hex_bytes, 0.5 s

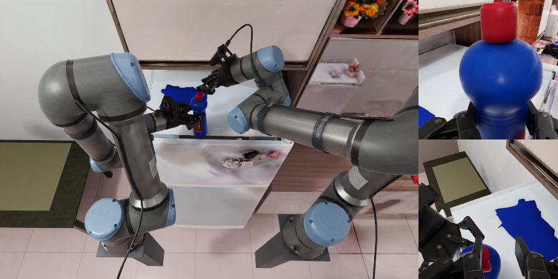R -13 670 665, -67 67 31, 42 0 91, 38. L -23 801 643, 82 28 50, 52 -2 -85, 48. Camera 947, 2 85 53, 100 -2 0

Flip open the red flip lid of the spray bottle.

7C373C68C80080080091D800800800800800800E7E
